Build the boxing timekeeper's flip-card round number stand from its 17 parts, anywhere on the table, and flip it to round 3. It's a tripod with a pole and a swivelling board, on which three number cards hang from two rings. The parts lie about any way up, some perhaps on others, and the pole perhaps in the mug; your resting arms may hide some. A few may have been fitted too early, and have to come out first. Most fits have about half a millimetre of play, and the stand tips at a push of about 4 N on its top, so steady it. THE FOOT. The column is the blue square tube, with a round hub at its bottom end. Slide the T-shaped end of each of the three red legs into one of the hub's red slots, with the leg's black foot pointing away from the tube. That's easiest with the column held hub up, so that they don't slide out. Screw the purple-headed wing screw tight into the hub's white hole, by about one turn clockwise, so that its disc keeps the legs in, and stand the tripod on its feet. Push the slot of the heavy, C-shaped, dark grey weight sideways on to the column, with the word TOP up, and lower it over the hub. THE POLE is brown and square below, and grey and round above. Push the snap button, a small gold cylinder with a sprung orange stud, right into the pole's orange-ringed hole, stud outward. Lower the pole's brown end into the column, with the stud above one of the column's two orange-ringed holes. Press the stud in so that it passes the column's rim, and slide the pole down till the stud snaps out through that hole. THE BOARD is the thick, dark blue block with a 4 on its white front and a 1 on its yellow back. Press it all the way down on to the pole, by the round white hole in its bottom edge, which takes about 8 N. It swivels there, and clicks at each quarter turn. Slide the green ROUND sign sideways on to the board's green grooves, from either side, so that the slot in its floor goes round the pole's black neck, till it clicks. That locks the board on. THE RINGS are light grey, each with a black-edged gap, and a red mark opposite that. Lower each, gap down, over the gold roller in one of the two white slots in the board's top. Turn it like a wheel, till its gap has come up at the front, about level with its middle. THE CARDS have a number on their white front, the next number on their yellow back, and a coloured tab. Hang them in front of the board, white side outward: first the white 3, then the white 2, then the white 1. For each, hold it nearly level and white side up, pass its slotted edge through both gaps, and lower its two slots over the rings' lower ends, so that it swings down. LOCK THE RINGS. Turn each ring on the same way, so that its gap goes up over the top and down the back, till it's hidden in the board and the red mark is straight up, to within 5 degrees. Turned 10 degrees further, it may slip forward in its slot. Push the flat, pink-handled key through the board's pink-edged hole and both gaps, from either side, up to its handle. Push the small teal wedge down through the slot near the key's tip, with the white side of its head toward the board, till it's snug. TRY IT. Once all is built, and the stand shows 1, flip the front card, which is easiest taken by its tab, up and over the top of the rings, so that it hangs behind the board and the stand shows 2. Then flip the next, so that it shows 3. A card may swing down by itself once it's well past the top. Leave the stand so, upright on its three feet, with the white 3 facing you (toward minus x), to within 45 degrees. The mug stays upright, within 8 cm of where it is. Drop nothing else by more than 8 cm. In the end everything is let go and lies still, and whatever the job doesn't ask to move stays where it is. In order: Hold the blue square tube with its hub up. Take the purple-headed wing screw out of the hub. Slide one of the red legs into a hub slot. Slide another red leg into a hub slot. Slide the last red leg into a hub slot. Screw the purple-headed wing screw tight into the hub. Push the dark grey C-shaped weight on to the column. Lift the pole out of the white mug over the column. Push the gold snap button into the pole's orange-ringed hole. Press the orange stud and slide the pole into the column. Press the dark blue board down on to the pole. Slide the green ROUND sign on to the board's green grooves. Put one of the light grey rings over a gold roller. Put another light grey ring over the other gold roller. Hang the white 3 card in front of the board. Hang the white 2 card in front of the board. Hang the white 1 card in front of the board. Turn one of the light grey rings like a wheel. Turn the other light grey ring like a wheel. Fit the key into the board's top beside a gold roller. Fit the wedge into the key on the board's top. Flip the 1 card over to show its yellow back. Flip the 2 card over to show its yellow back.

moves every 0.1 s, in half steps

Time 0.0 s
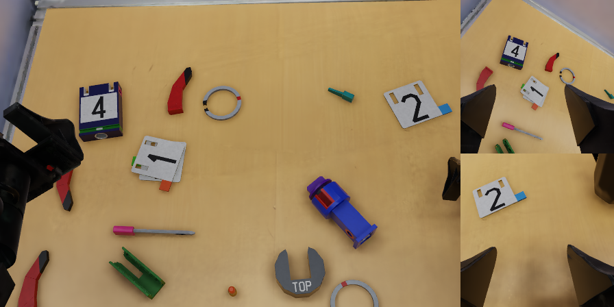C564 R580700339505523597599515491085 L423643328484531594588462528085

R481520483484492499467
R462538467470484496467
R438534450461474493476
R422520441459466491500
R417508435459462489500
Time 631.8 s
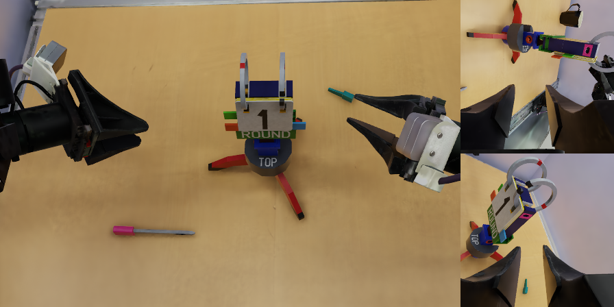C564 R522643332409499540530431566028 L450662338572550547549414516039

R497464512606464461500 L450574441403426523500
R495464510608466465500 L452576437403424525500
R491468509608466469500 L450578437408422528500
R489470509606468473500 L450578435412420532500
R479472513603470477500 L448578439416420538500
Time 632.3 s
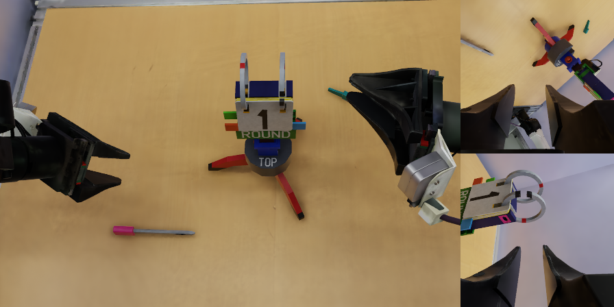C564 R521639336402498520505401516028 L440674328540583538539447575039

R471474516599470481500 L450578439421422543500
R451480517581476486500 L452586445429424547500
R435486518566480492500 L453596453433428551500
R433494511538486495500 L464608464445442542500
R436498502516490499500 L476620470454458533500
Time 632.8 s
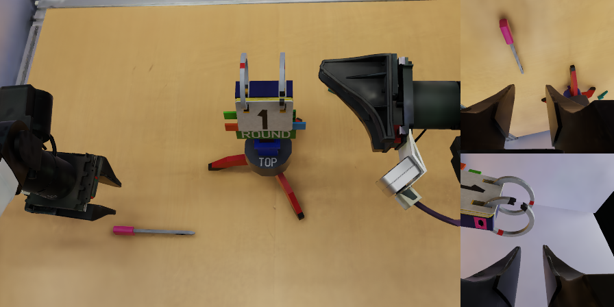C564 R512636339400499505500404474028 L433688321507599512514487598039

R464500504 L488606467465474520500
R483500509 L498586472477488512500
R495502514 L503552486488494505500
R497502514 L503532492494498504500
R497504514 L504520494494498502500
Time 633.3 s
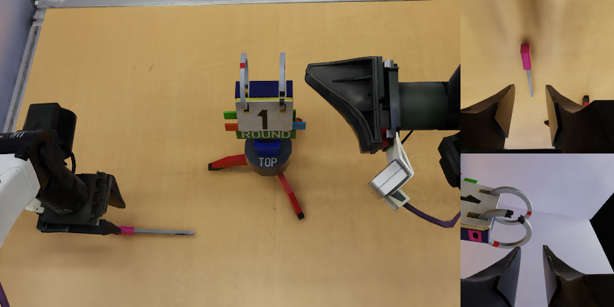C564 R509636338400498503500404472028 L432699318502600503508497600039

R497504512 L505518492494500502500
R497504510 L505518488492500503500
R498504506 L505518486490500503500
R498504504 L505516488492500503500
R498506502 L501512490494498500500
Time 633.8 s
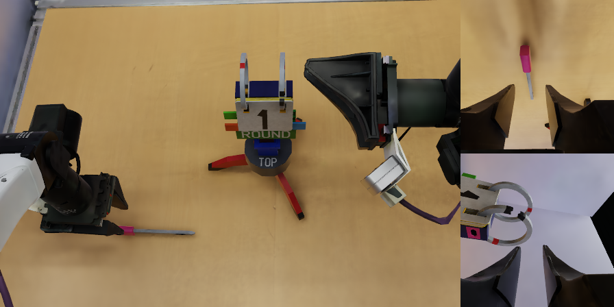C564 R509636340400498505500404472028 L432701318501600501508499600039

R500506500 L500506494
R500504498
hold
hold
hold
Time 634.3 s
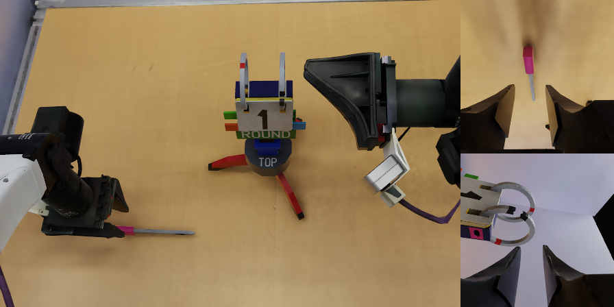C564 R509636340400499505500404474028 L433701317501600500507500600039

hold
R488502501500502500492
R478502503498504500492
R476502506498506500494
R476502508
R483500509
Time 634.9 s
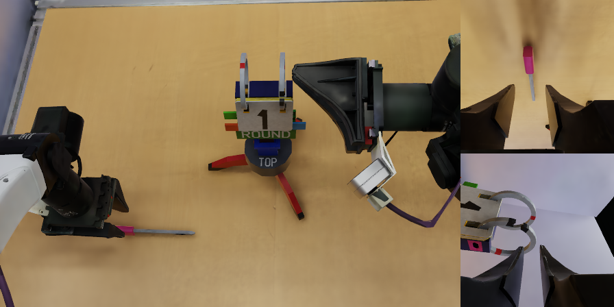C564 R505637339400499506499403475021 L433701317501600500507500600039

R485498509502502500500
R488498507
R488498507
R486498503
R482496501
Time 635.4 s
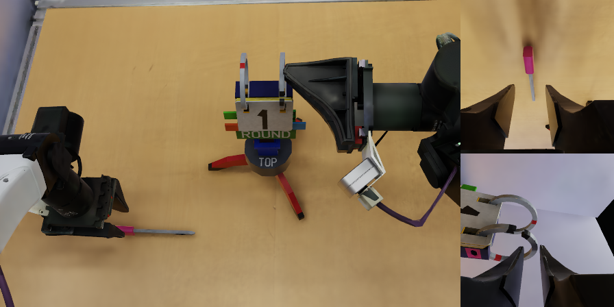C564 R502637339400499506499403475021 L433701317501600500507500600039

R486496501
R492496505
R499498508
R500496506
R500496506
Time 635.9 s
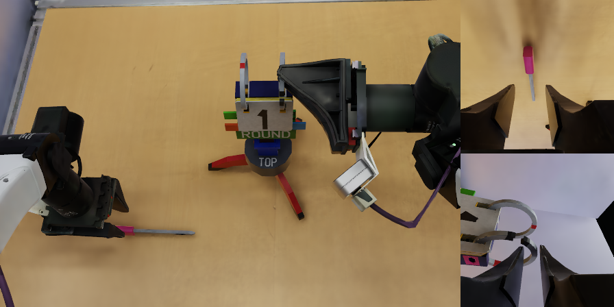C564 R501637339400499506499403475021 L433701317501600500507500600039

R500496504
R500496504
hold
hold
R500500500500498500478
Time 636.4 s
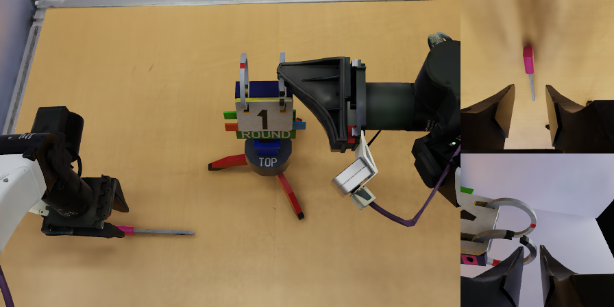C564 R500637340400499507499403474017 L433701317501600500507500600039

R500498500500498500478
R500498500500498500487
R502502498498498500492
R502502498498498500492
R500502498498498500492
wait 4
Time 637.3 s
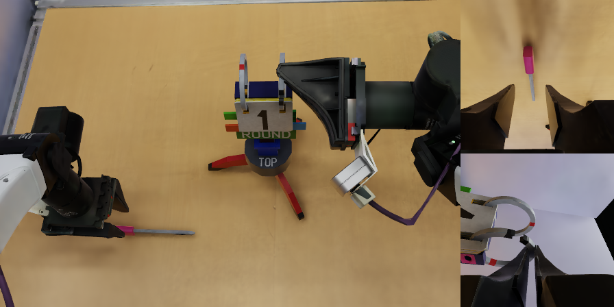C564 R500636340400499507499404474008 L433701317501600500507500600039

R502500504474498502492
R505500510450496503492
R505500514432496505492
R503502514422496503492
R503502514420498503492
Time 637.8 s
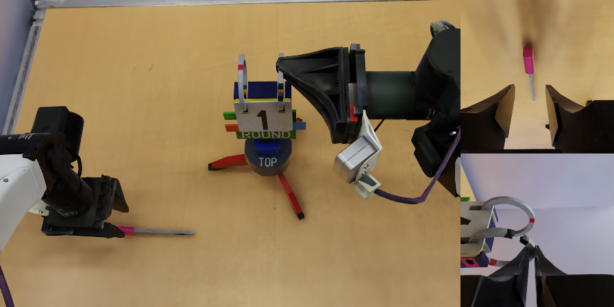C564 R500636342400498505502400501008 L433701317501600500507500600039

R503502514420498503492
R505504516420498503492
R505504516420498503492
R503506514420498503492
R503506512422498503492
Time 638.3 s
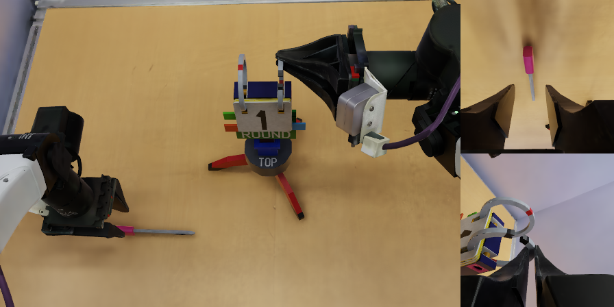C564 R500636346400499505504411545008 L433701317501600500507500600039

R505506512422498503492
R505506512422498503492
R505508510422498503492
R505508510422498503492
R505508508424498505492
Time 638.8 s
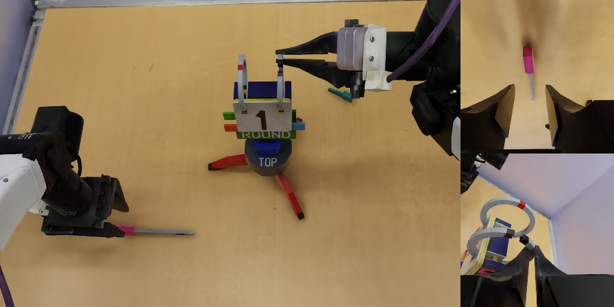C564 R500638349400499505504440580008 L433701317501600500507500600039

R505508508424498505492
R505508508424498505492
R504506506426498505492
R504506504426498505492
R504506504428500505492
